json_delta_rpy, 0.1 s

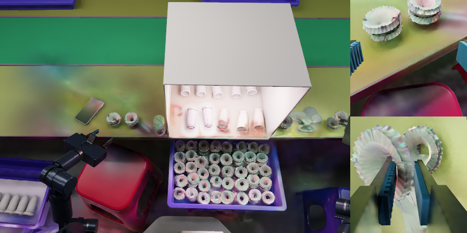R 600 -697 100, 56 -14 -81, -79 19 -58, 14. L 513 385 109, 72 -38 -58, -48 -88 -3, 75. Camera 74 48 1158, 46 2 -89, 2 -100 -1

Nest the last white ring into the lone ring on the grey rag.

{"right": {"position": {"x": 1.1, "y": -0.1, "z": 0.5}, "grip": 0.00}, "left": {"grip": 0.80}}
